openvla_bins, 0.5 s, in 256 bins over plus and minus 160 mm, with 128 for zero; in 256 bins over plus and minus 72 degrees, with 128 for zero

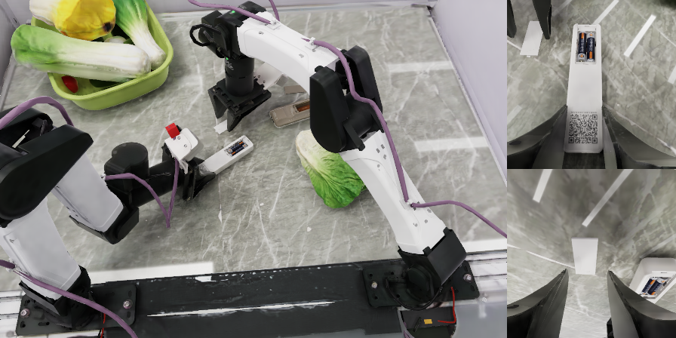R -56 -114 852, -1 48 88, 62 69 -37, 44. L -100 -2 793, 74 -38 55, 63 68 -38, 35. Camera 715, 0 -49 -87

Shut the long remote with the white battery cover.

127 127 127 129 128 128 131 128 128 128 128 128 128 59
